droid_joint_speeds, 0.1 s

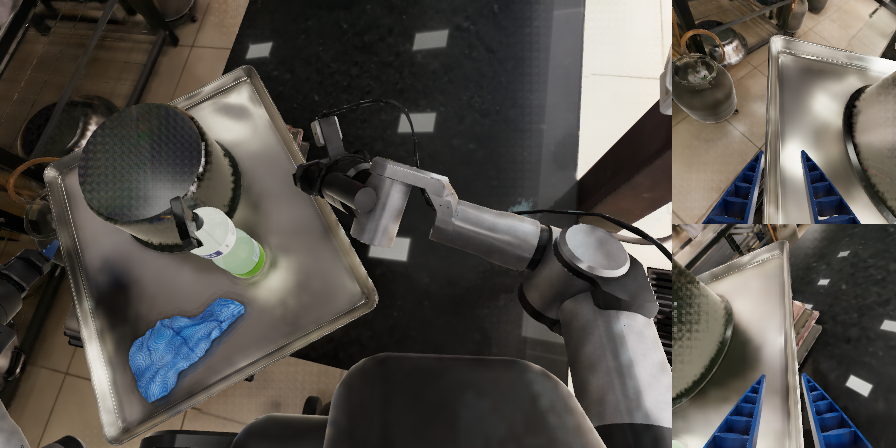R joints -74 -22 62 -80 -38 47 -28, 512 174 195, 54 57 -62, 46 -82 -35, 35. L joints 12 63 39 -65 -91 -53 -72, 334 719 195, 74 20 -64, 46 -85 26, 36. Camera 145 5 906, 32 14 -94, 4 -99 -14

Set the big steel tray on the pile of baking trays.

[0.01, -0.16, -0.07, -0.43, 0.03, 0.25, 0.15, 0.64, 0.37, -0.06, 0.26, -0.41, 0.01, -0.04, -0.20, 0.65]
